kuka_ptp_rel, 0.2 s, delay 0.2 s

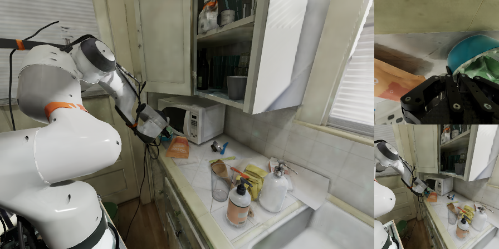R joints -109 -50 137 -114 -33 194 99, 599 402 43, 63 15 -76, 13 94 30, 10. Camera 16 -365 511, 66 66 -37, 71 -71 0

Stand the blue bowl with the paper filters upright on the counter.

PTP_REL {A1 -0.17, A2 0.03, A3 0.14, A4 0.18, A5 -0.32, A6 -0.24, A7 0.10}
GRIP(0.0)
